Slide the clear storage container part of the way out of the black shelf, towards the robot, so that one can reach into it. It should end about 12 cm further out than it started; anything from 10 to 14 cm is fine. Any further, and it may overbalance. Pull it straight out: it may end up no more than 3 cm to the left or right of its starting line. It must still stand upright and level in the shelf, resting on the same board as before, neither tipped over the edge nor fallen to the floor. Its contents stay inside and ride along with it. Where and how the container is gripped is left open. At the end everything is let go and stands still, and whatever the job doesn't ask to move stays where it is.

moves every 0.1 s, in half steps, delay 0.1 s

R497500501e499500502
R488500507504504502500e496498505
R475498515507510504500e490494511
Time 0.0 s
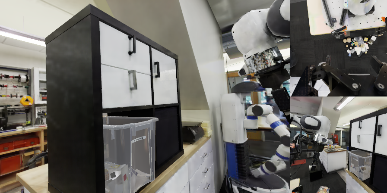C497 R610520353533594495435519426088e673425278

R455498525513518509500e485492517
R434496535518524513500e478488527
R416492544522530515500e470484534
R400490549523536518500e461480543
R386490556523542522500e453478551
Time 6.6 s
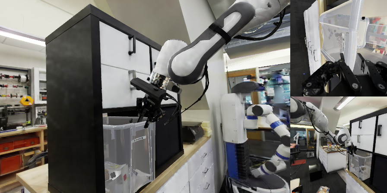C497 R495522396460587529429450550035e616431321

R501500498500500500466
R501500498500500500469
R501500498500500500479
R501500498500500500484
R501500498500500500484
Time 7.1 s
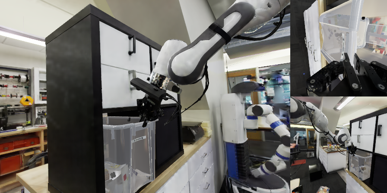C497 R495522396459587529429450550016e616430320

R501500498500500500484
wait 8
R511500492
R521500484
R543500467
R563500453
R584500438
R594500430
R583498440
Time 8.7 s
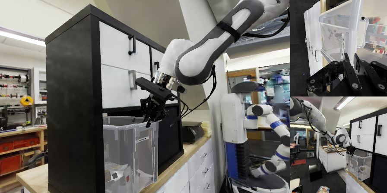C497 R501523391458586529430449550016e621428317

R578498445
R570498452
R564500456
R552500463
R545498466
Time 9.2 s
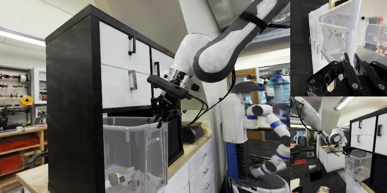C497 R511523384458586529429449549016e628424312

R541498471
R537498474
R535498475
R532498476
R532498476
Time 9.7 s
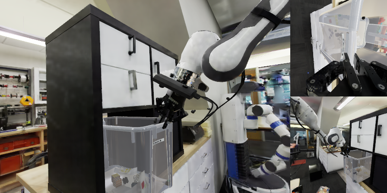C497 R515523382458586529429449549016e632422310

R531496477
R528496480
R521496484
R518496486
R514496489
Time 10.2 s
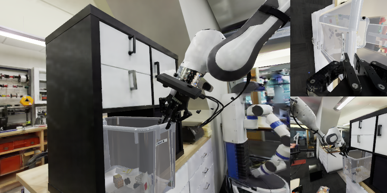C497 R517523380459586529429449549016e634422309

R513496491
R512496490
R512496490
R510496494
R506496496
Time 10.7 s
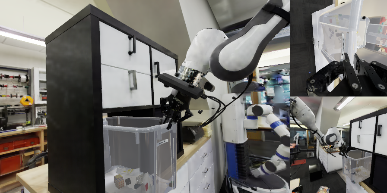C497 R518523379459586529430450550016e635421308

R504496500
R501496503
R498496504
R498496504
R498498504
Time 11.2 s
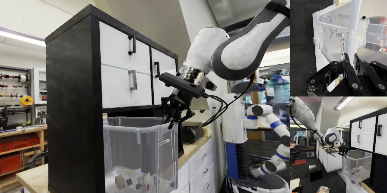C497 R519523378459587529429450550016e636421307

R497498505
R497498505500500500534
R496498505500500500534
R496498505500500500534
R496500503498500499524
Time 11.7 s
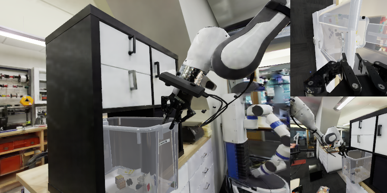C497 R519522379459586529430450550035e636421307

R497504501498500499514
R498506499498500499505
R496506498
R496506498
R496506500
R497504501
R497504501
R497504501
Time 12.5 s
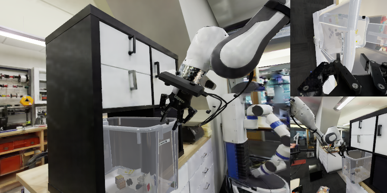C497 R519522379460587529430451551050e636421307

R497502501
R504486495502498501538
R514470489502498501538
R535446475502498501535
R554426462500500500525
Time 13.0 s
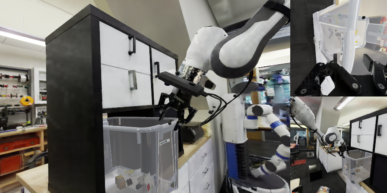C497 R519521378460587529429450550072e639421306

R572418448500500500516
R587420440500500500506
R583440445
R572460453
R553480468
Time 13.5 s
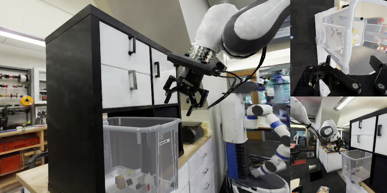C497 R528507371460587529429451551088e650419299

R536494480
R524502487
R518504491
R517504493
R515502492
